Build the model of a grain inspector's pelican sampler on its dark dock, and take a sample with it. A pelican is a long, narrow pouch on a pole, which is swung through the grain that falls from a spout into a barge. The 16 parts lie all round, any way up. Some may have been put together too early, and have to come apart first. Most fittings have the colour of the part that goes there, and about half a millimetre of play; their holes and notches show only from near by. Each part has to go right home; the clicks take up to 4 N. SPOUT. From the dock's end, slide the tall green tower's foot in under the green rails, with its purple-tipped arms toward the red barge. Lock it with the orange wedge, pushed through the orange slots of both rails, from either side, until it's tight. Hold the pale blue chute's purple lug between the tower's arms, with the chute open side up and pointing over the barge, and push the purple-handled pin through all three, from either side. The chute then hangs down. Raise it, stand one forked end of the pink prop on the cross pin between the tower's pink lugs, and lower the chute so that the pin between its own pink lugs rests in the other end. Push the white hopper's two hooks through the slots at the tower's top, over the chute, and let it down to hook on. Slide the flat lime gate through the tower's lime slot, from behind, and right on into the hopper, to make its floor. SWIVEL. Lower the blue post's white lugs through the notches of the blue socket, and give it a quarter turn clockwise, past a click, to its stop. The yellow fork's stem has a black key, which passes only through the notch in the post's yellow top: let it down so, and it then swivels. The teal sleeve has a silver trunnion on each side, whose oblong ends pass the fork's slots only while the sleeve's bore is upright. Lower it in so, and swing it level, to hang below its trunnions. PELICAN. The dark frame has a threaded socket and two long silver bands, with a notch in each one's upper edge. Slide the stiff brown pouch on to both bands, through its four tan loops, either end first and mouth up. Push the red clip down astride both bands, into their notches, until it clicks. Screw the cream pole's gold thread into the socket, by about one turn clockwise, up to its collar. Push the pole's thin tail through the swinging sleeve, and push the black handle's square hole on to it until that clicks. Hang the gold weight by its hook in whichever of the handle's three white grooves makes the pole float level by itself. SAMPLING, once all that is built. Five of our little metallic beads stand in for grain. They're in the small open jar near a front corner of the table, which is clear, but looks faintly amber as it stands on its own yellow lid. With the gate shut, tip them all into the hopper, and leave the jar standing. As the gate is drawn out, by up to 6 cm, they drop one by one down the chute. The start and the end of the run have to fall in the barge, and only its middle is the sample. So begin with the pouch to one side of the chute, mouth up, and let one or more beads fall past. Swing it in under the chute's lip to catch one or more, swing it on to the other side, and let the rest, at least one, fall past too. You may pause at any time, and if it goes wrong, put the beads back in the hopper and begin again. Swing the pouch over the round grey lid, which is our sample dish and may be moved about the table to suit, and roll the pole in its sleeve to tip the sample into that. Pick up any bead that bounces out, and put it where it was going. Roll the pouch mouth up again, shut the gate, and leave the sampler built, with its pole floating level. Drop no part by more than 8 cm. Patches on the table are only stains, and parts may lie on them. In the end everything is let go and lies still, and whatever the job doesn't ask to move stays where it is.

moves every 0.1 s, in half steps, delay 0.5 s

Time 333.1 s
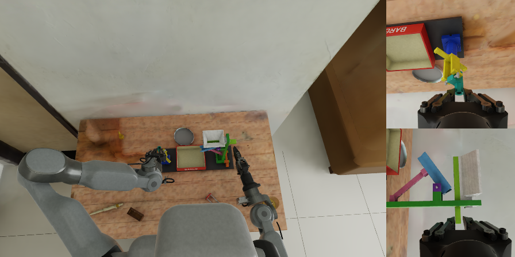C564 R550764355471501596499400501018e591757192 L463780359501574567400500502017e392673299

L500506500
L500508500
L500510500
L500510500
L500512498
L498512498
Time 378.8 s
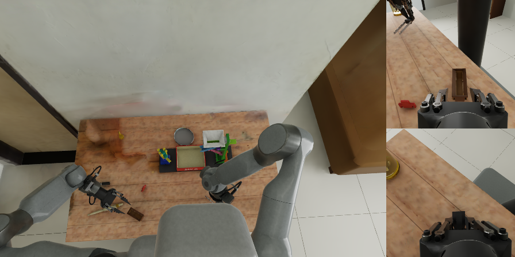C564 R542810290524594477430500429025e571660316 L428803290568564465453502412045e360696251

L507510493
L507510493
L507508493
L509508493
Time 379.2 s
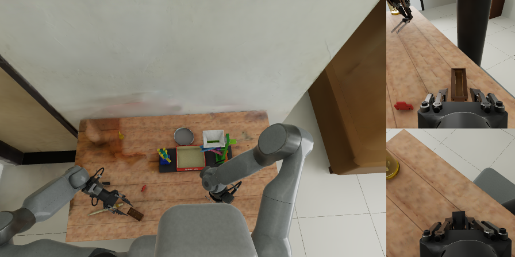C564 R542810290524594477430500429025e571660316 L430806289568564464453501412045e360696253

L509508493
L509508493
L507508493
L505508495
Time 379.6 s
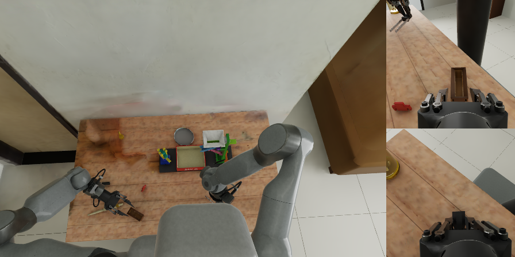C564 R542810290524594477430500429025e571660316 L431807289568564464453502412045e361697254

L507508495e502496512
L507508495
L507506495
L507506495
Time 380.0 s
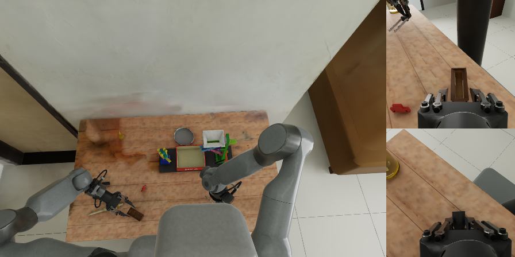C564 R542810290524594477430500429025e571660316 L432809288568564464453502412045e361697254

L507504495
L503504494
L503502496
L503502496
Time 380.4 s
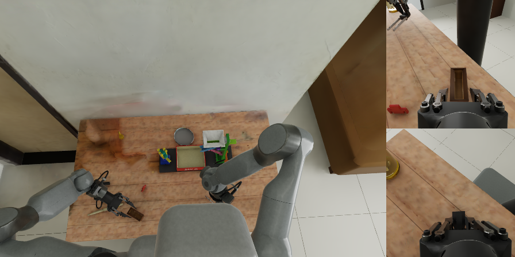C564 R542810290524594477430500429025e571660316 L433810287568564464453501412045e361697256

hold
hold
hold
hold
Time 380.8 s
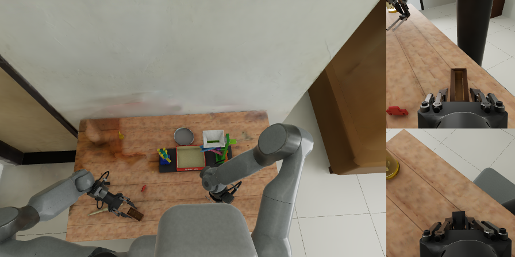C564 R542810290524594477430500429025e571660316 L434811287568564464452501412045e361697256

hold
L500500500498502502460
L500502500498502502460
L500500502500500500465
L498500502500498500467
L498500500500500502467
L500500500500500502467
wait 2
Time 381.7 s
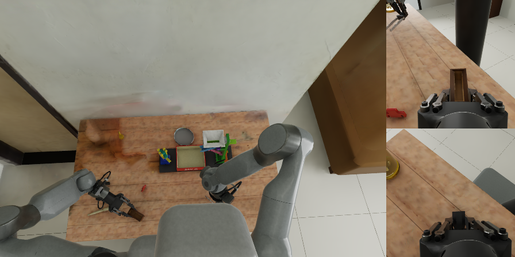C564 R542810290524594477430500429025e571660316 L435811286567564463451500413034e362697257

hold
R495498507504500503490 L500490502
R490496515506500503490 L501478504
R487496520508498503490 L505468507
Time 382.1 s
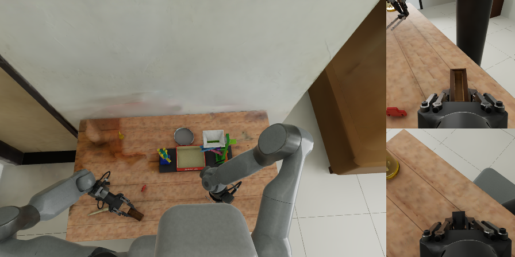C564 R542810290524594477430500429025e571659316 L435811286567564463452500412034e361697257

R487496522510496503490 L509466507502500498490
R487496520510496503490 L509468507
R490498517508498503490 L514474514504502501490
R490498515506498503490 L519480523506502501490
R492498515506498503490 L521484525506502501490
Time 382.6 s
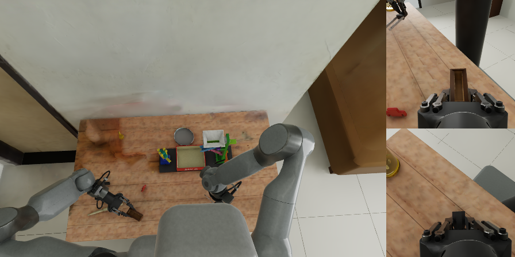C564 R541810292523595479430501429025e572659316 L434809286566565463452499412034e361696255

R490496515506498503490 L521486523506502501490
R492496515506498503490 L521484523506502503490
R490498515506498503490 L521484523506502503490
R492498515508498503490 L521484523506504501490
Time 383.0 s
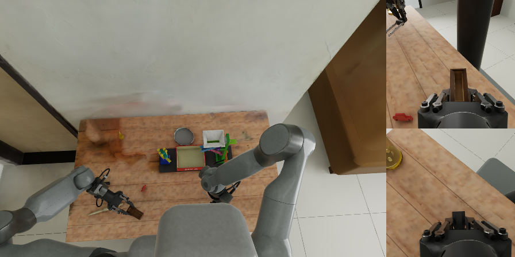C564 R539809295521596484431503428025e572658315 L436803288566566464451500413034e361695253

R494498511 L514488516
R495496509504498503490 L516488518504502501490
R492496513506498503490 L517488521506500503490
R490496515506498503490 L523486525506502501490e503504508
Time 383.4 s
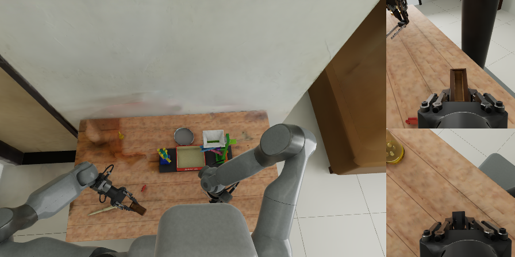C564 R537808298519597488431505427025e572657315 L439801292564568465450502413034e361694255

R490496515506498503490 L523486523506502501490
R490496517506498503490e510504499 L521488523506502503490
R492496515506500501490e512506500 L521488521506502503490
R490498513506500503490 L523486523506504501490
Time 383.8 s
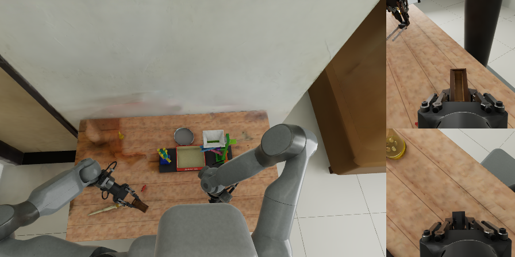C564 R536808300518598492432506427025e572656315 L442799296563570466449504414034e362694257

R491500505 L518488519
R493498507504498503490 L515488520504502501490
R492496511506498503490 L517488523506500503490
R492494513506500503490 L521486525506502503490
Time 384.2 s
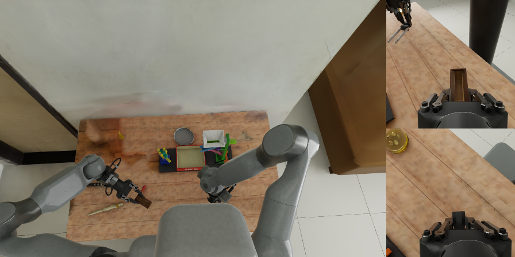C564 R534807303517599496433508427025e573656314 L445797300561573468448506415034e362694260

R492494515506500503490 L523484523506502501490
R490494515506498503490 L521486523506502501490
R490494515506498503490 L521486523506502503490
R490494515506500503490 L521486523506502503490
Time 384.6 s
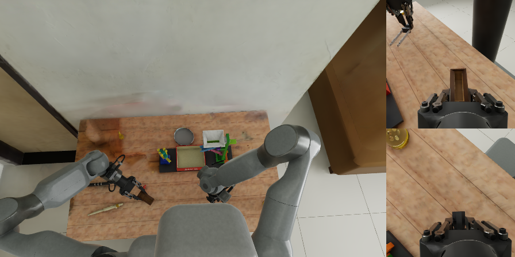C564 R533806305515599499433509427025e574656314 L448796304559574469446507416034e363693263

R494496513506500501490 L518488519
R494496511506498501490e510506499 L516488518504502501490
R492494511506498503490e512506500 L519488523504502501490
R488494511 L521486527506502501490
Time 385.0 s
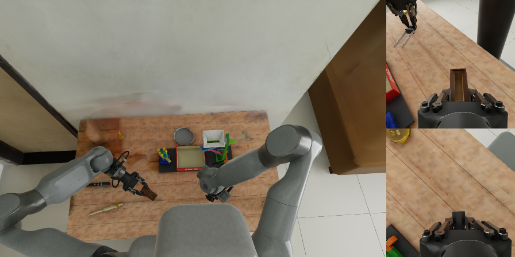C564 R531805307513599502433511427025e575655313 L452793308557577471445509417034e365692266

R490494511506500503490 L521486525506502503490
R490494517508500503490 L521486525506502503490
R492494513506500503490 L521486525506502501490
R492492515506500503490 L519486523506502501490
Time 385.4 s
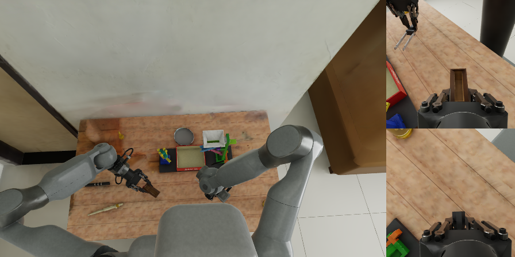C564 R530804310513599507433513427025e575655313 L455792312555578472444511418034e366691270

R492494513 L516488518
R492494513506498503490e512506500 L517488521506502503490
R492492515506498503490e512506498 L517488523506502503490
R490494511506500503490 L521486525506502501490
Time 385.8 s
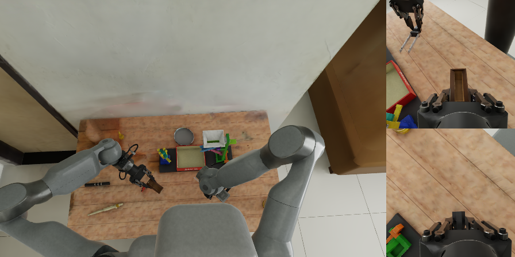C564 R528803312511599510433514427025e576655313 L458790316554580474442512419034e368690274

R492494511 L521486525506502503490
R492492511506500503490 L521486525
R490492513506500503490 L521484525506502501490
R492492513506500503490 L519486525506502501490
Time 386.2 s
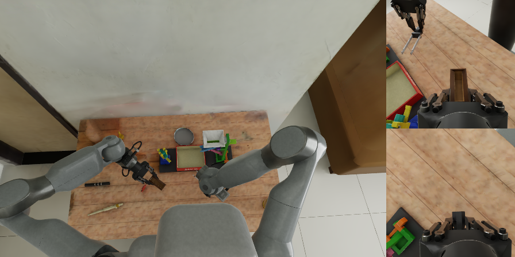C564 R527801315509599514433516428025e577654312 L461788320552582476441514420034e370689277

R492494513 L516488518
R494492513506500503490 L515490520504502503490
R492490513506500503490 L517488523506500503490
R492490513506500503490 L521484525506502503490
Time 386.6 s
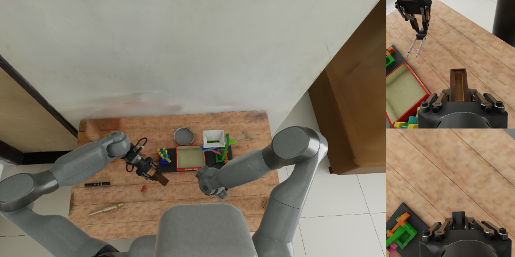C564 R525800317508598517432517428025e578654312 L465786324550584478440515422034e373687281

R492490515506500503490 L519486523506502501490
R492490515508498503490 L521486523506502501490
R492490515508500503490 L519486525506502503490
R492490513506500503490 L521486525506502503490
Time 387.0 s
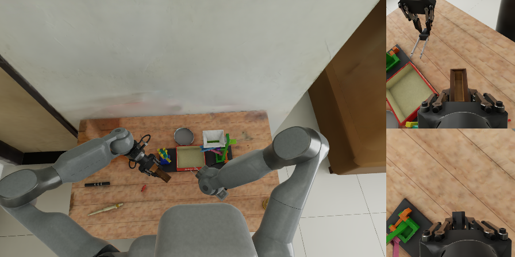C564 R524799319506598520432519429025e579654311 L468784328548585480439516423034e375686284

R494492511 L515488520
R494494511504500501490 L515490520504502501490
R492494511 L517488523506502503490
R490494511504500501490 L521486523506502503490
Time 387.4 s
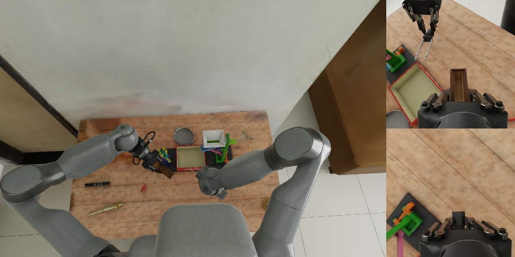C564 R523797322504597524432520430025e579653311 L471782332546587482437518424034e378685288

R492492513 L521484523506502501490
R492492511504500503490e506502499 L519486525506502501490
R492492513e506502499 L519486525506502503490
R492494511504500503490 L519486523
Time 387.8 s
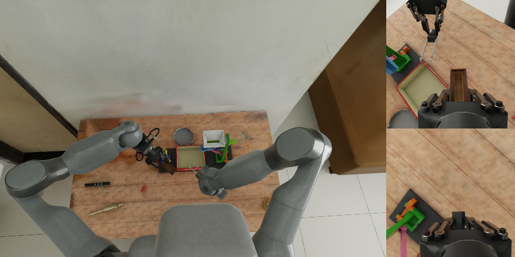C564 R522795323504596526431521431025e579652310 L474780336544588484436519426034e381684291

R493496507 L516488518504502501490
R495496507 L514490518504500501490
R495496507 L514490518504500503490
R495498507 L516488518504502503490
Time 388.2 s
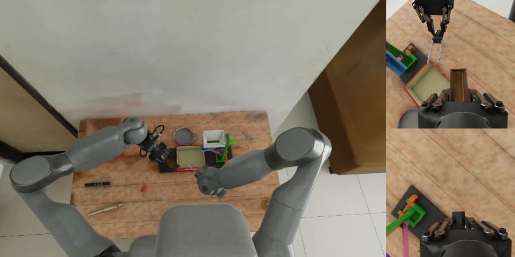C564 R520794325503596528431522431025e579652310 L478778341543590487434521427034e384682294

R493498505 L514488516
R495498503 L512490514504500501490
R495498505 L511492512
R495498505 L511492510504502501490
